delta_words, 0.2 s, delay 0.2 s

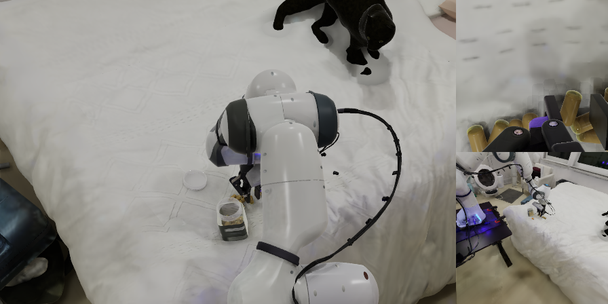R 67 1424 1370, 0 100 -1, -88 -1 -47, 27. Camera 1454, 0 68 74, 100 0 0

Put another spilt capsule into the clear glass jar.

R right 2 down 5 near 5 tipaway 1 close 1
